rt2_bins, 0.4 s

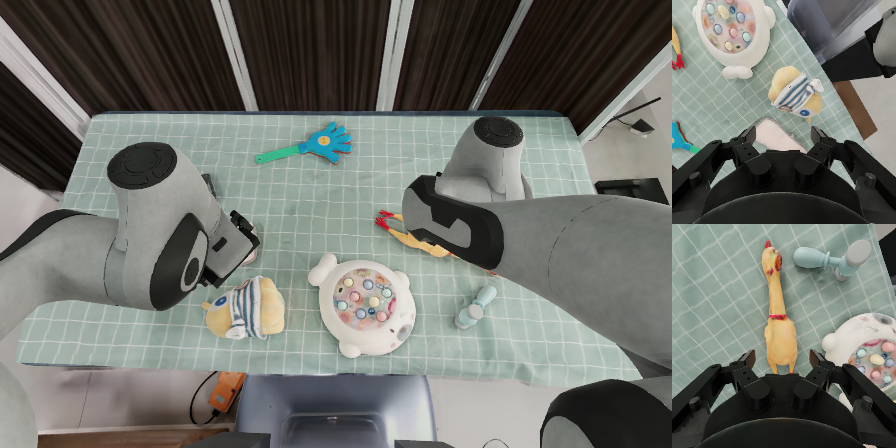R 540 -220 113, -1 0 -100, -86 50 0, 85. L 402 210 213, 0 1 -100, -81 59 0, 85. Camera 196 -1 867, 41 1 -91, 4 -100 0

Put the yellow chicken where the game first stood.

0 129 127 86 128 128 128 1 128 128 128 128 128 128 0
